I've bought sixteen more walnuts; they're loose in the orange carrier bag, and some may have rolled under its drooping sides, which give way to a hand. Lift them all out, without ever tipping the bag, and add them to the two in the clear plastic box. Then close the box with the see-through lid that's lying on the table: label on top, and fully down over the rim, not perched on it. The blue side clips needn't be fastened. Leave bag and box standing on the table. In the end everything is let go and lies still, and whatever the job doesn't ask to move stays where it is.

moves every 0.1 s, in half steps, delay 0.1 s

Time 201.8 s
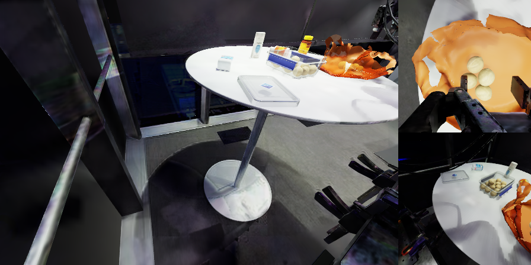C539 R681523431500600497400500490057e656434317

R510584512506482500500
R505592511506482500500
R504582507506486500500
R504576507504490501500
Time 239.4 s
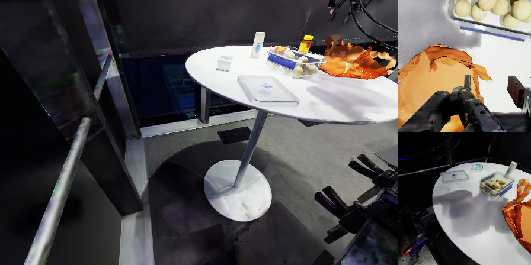C539 R640509442500600508446493584049e641435316

R556496486505522511500
R558496486505522511500
R563496486505524511500
R573496488507528510500
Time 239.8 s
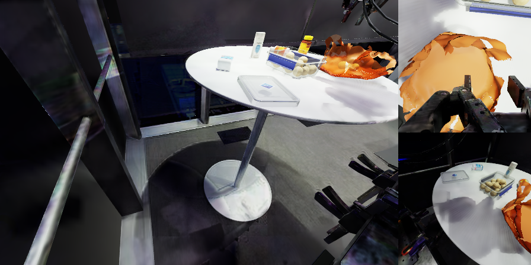C539 R651510440500600510455491589049e644432314

R557496490507522509500
R559498489507522509500
R562500491507524509500
R572502490507526510500
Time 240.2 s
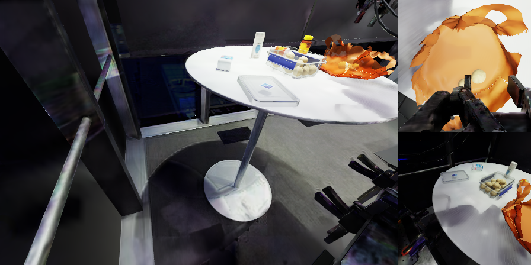C539 R663510438500599512465489593049e647430312

R557502494507522510500
R555516497507522510500
R554528501507522509500
R559542504507524509500
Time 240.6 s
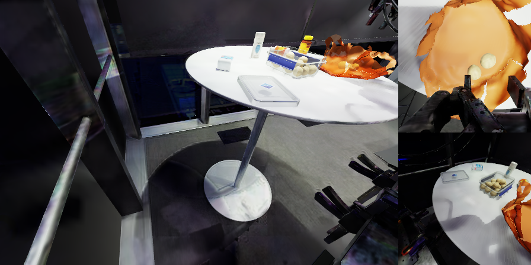C539 R674512437500599514475486596049e650429311

R545534506506518507500
R535550513506518507500
R525566522506518507500
R520584528506520507500
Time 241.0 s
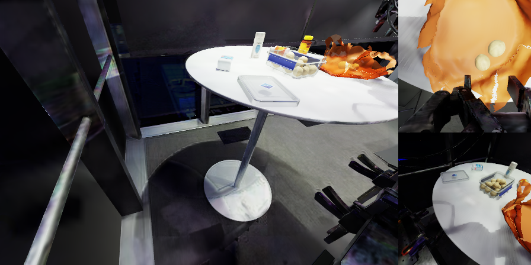C539 R682517435499599515484485597049e651429312

R516572527505518505500
R511576530505514505500
R503578532505512505500
R499582534505512505500
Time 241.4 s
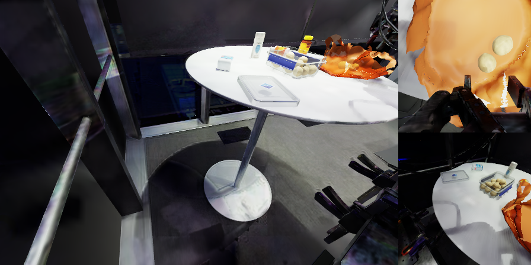C539 R685529437500599517490484598049e651433315

R499572532505510505500
R497566532504508505500
R494556531504506505500
R494548531504504505500
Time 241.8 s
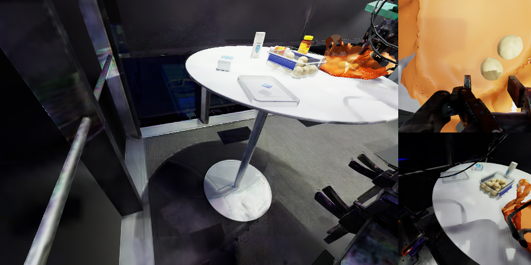C539 R685540438500599517493483598049e651437319

R495542533505504505500
R495534533505504505500
R497530532505502505500
R496526530504502505500
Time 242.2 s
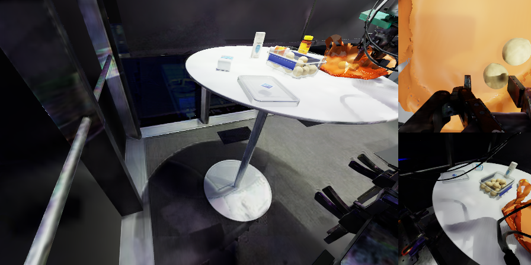C539 R685546439501599517494483598049e651439322

R496522530504502507500
R497522532506502507500
R497522532505502505500
R498520530504502505500
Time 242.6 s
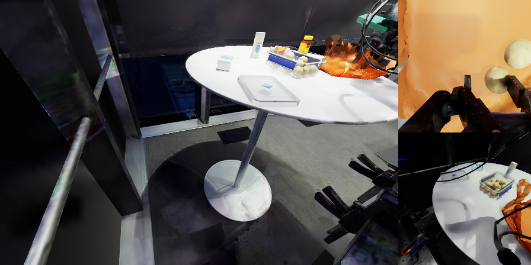C539 R685548440501599517495483598049e651441323

R497518526504500505500
R496518524504502505500
R496516522502502506500
R495516520502500506500
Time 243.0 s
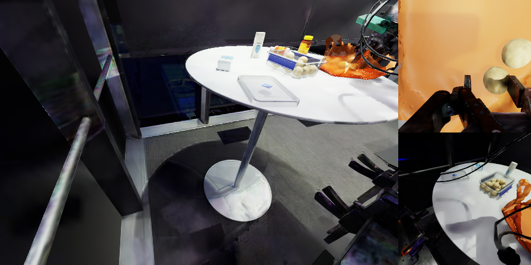C539 R685549441501598518495482598049e651441323

R495516520502500506500
R497514518
R497510513
R499500511
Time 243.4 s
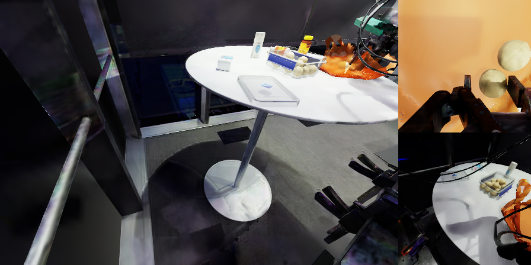C539 R684551442499598518496482598049e652443325

R500492506
R499488502
R499490496
R498494494
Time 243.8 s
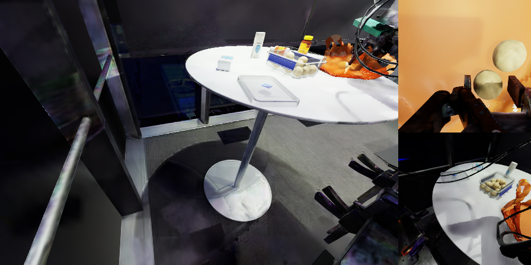C539 R685551444499598519495481598049e652444326

R497496490
R498496492
R498496492
R498496494
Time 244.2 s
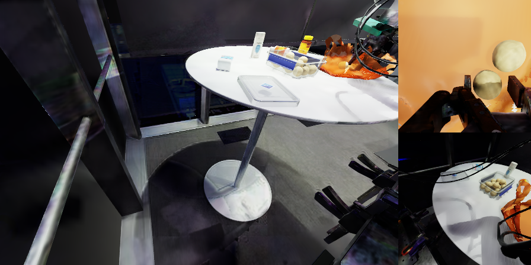C539 R684551444499598519495481598049e652444326

R498496494
R500496494
R500498494
R500498494
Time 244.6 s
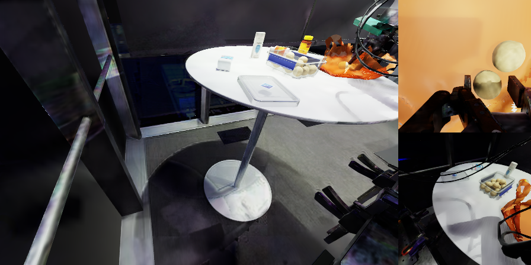C539 R684551444498598519495481598049e652444325

R500500494
R501502496
R501502496
hold
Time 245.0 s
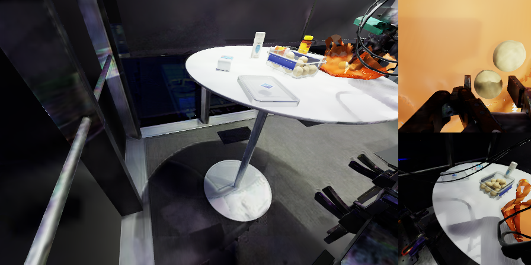C539 R684551444498598519495481598049e652444325

hold
hold
hold
hold
R501500502502500499460
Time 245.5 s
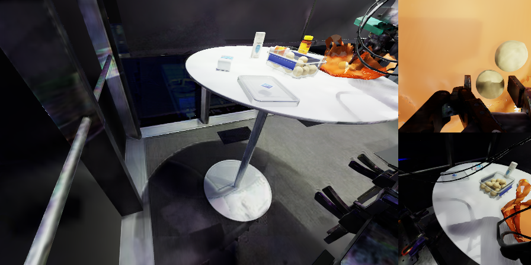C539 R684551443498598518495482598049e652444325

R501500502502500499460
R501500502502500499460
R501500502502502499464
R501500504502502499466
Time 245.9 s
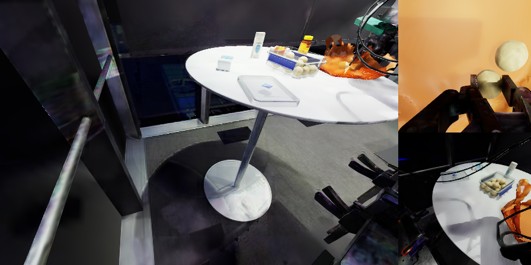C539 R684551443498598518495482598035e652443325

R499500504502502499465
R499500502500500500466
hold
hold
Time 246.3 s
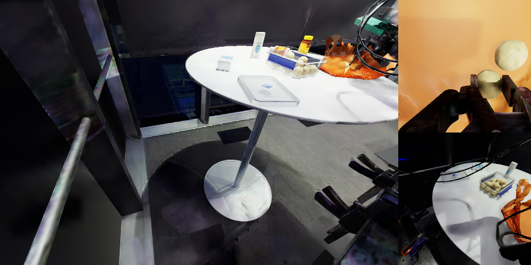C539 R684551443498598519495481598035e652443325

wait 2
R500460494
R500418485
R501374475
R502346462496496499490
R490338451491494496490
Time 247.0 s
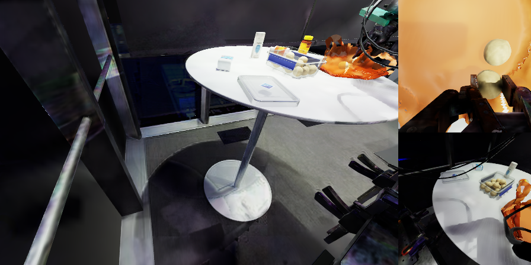C539 R684540444497598521495479598035e652439322

R477342446488490495490
R443366452486490494490
R416390459486490494490
R405430473485492492490
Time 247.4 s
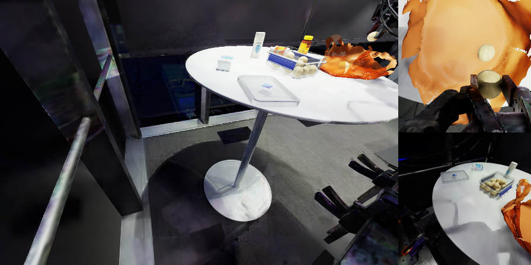C539 R678517439495598519489481598035e651430313

R408462484487494491490
R416482490487494491490
R447494496489498491490
R448496498491498490490
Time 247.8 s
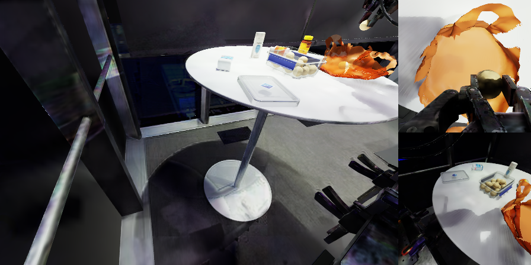C539 R661509436494599514482485597035e647427309

R444496501491496490490
R430498503489496491490
R445498503491496490490
R444498507491498490490
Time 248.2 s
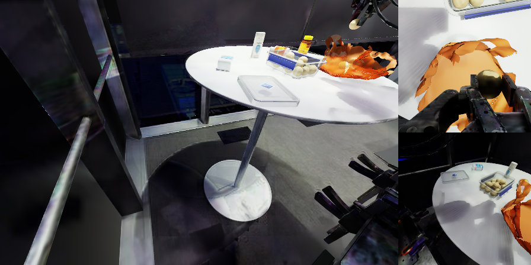C539 R649509435494599512478487597035e644427308

R441502511491496490490
R432504511491496490490
R447504513491498490490
R444506514490498488490
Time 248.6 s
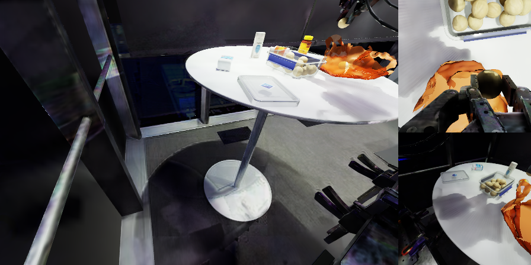C539 R637508434494599509474489596035e641428309

R440504517490498488490
R430504518492496488490
R447504517492498488490
R445508518492498488490
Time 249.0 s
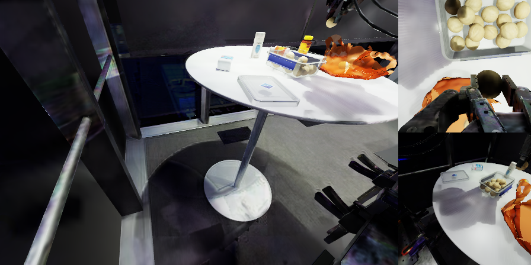C539 R625508434494600506470492595035e637430311

R440510517493498490490
R431512520493498490490
R447512519495498489490
R449528519495500489490
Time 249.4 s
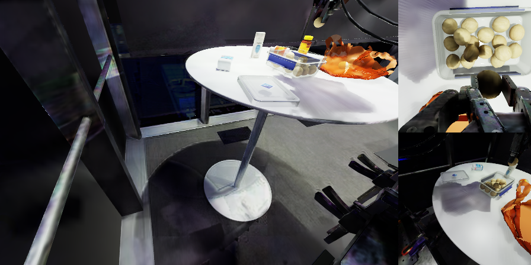C539 R614509434495600504466495594035e634433313

R451544518495500489490
R447556517493498490490
R461548517495500489490
R474562518495500489490
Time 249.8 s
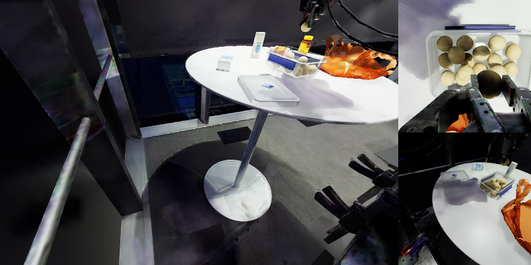C539 R604514435495600502463497593035e630437316

R486574516497502488490
R492584517497502490490
R497574519500504492490
R502570520502504491490
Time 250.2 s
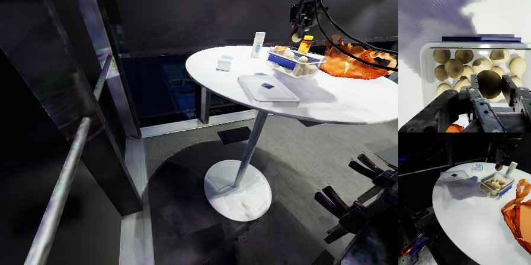C539 R599523434497600499461500592035e628441318

R507562519502504493490
R508556514502504493490
R510550512502504493490
R509544510503504495490
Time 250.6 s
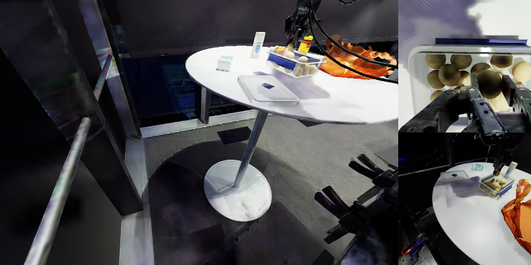C539 R599532436498600499461500592035e626444320

R507538510501504496490
R507534510501504496490
R507532510501504496490
R507532510501504496490
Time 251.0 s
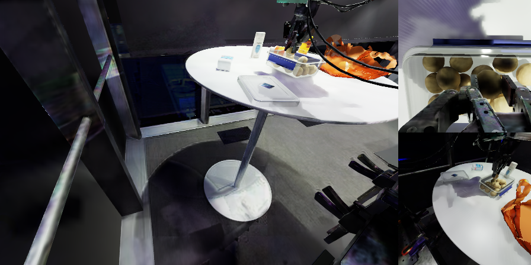C539 R599536436498600499461500592035e626445321

R507532510
R507528510
R505522511
R505516511
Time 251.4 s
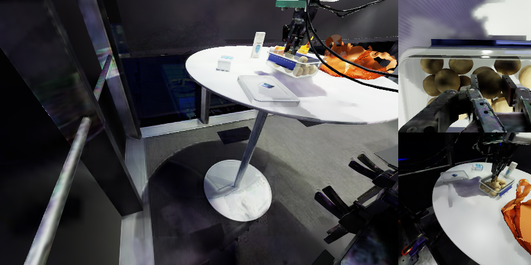C539 R599539436499600499461501592035e626446322

R505512511
R507512510
R507512510
R507510509
R507508509
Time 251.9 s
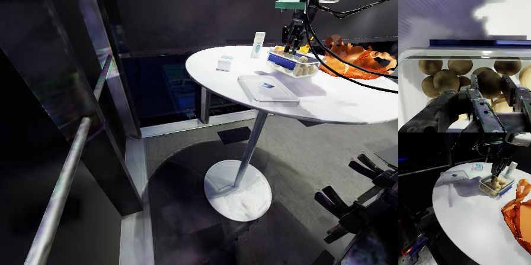C539 R599540436499600499462501593035e626447322

R506504507
R504500507
R502496506
R499496504
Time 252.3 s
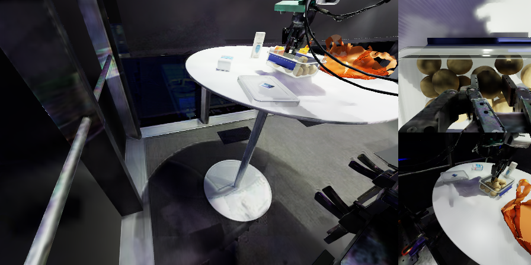C539 R600541436500600499463501593035e626447322

hold
hold
hold
hold
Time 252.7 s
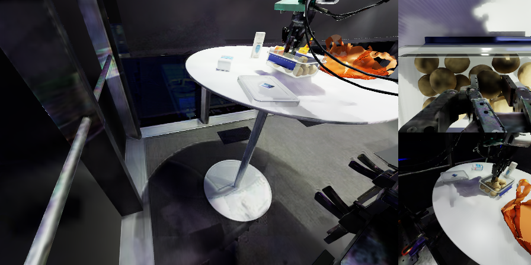C539 R600540437500600500463500593035e626448323

hold
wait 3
R501498498500500500523
R501498498500500500523
R501498498500500500523
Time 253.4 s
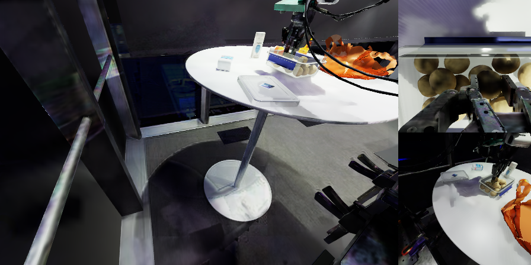C539 R600541437500600500463500593038e626448323

R501498498500500500516
R501498498500500500506
hold
hold
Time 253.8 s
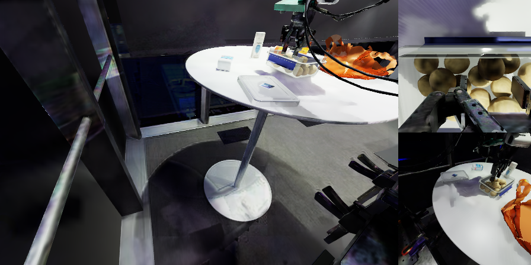C539 R600541437500600500463500593057e626448323

hold
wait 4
R501456498
R501414498
R510370497501494498500
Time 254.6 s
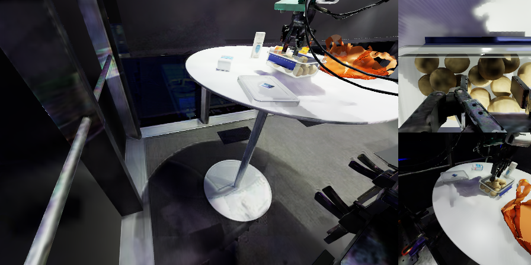C539 R600539437500600500463500593057e626447322

R518344499501488498500
R552352502503480497500
R583372506505474495500
R602422509505472495500
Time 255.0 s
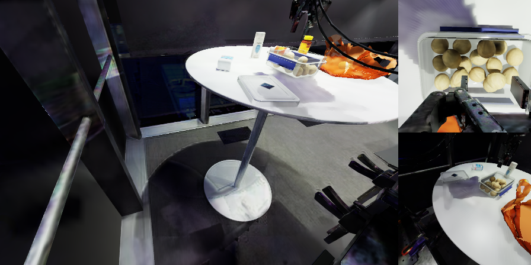C539 R603517437502600501459500591057e629442319

R607460509503470495500
R602488507501470496500
R575504500501476496500
R570508499501476496500
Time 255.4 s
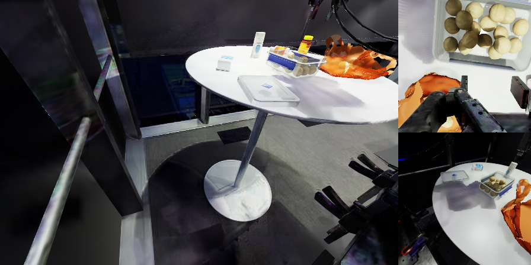C539 R620508439504600503449499586057e634438318

R572506498503474497500
R584504503507472496500
R571502503508476498500
R575502502508476498500
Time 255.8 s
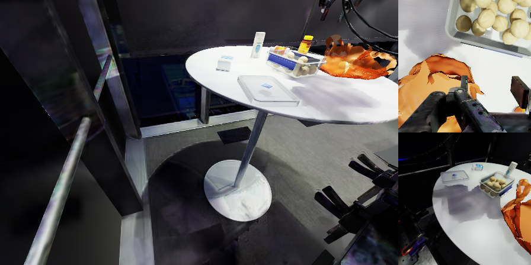C539 R631509439506600504441500581057e637436317

R578502503505474496500
R587504505507470496500
R570504505505474496500
R574508504508474498500
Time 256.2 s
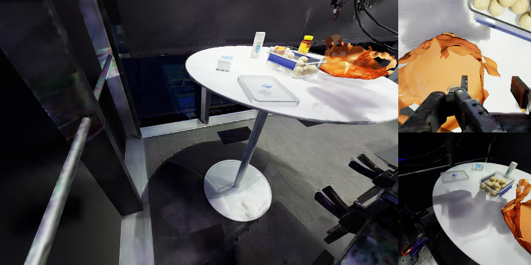C539 R643509440507600506433501574057e641434316

R576510505507474496500
R585512507507472496500
R570512505507476496500
R569526510507476496500
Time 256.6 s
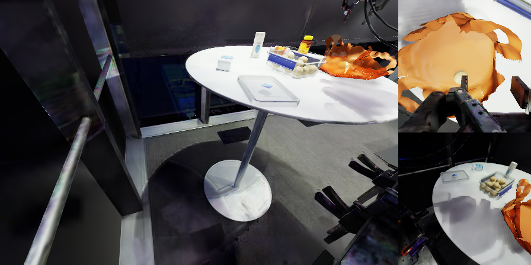C539 R655510440508599508426501567057e644433315

R568538512507474496500
R572550513507472496500
R558544513507478496500
R547558518507480496500
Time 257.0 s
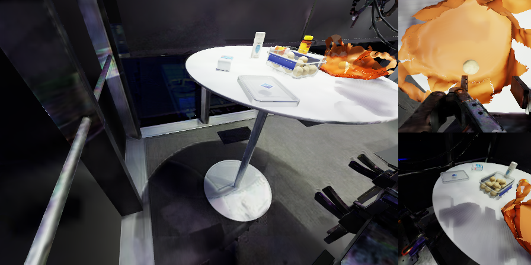C539 R666514441509599511420501560057e647433315

R536574523507478496500
R532590526507476496500
R524578525505480496500
R518584526506484498500
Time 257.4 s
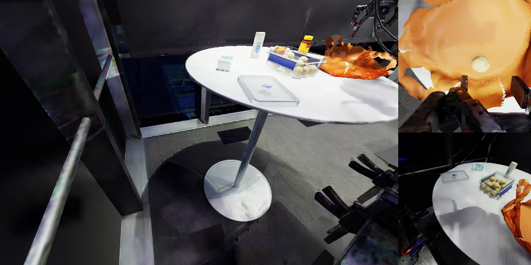C539 R672523442510599513415502553057e649434317

R510586528506486500500
R507592531506486500500
R504580528504488501500
R503576526504490501500
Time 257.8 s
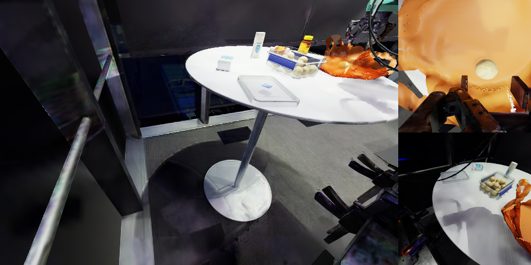C539 R675534444511598514413503549057e650438320

R503564526505492503500
R501556527507494502500
R501548527507494504500
R501542525505494505500
